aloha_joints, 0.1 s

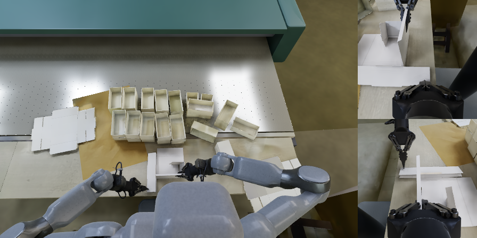R joints 18 28 -82 120 49 -21 -24, 308 -11 54, -1 67 -75, 100 2 0, 2. L joints 64 -16 2 -120 -18 15 46, 247 143 15, 1 -66 -75, -100 -3 1, 0. Camera 21 2 1242, 47 -3 -88, -2 -100 2
[1.119, -0.276, 0.029, -2.098, -0.321, 0.260, 0.802, 0.00, 0.313, 0.484, -1.438, 2.101, 0.853, -0.362, -0.427, 0.02]

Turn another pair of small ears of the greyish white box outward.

[1.011, -0.323, 0.007, -2.089, -0.332, 0.332, 0.901, 0.00, 0.313, 0.484, -1.438, 2.101, 0.853, -0.362, -0.427, 0.00]
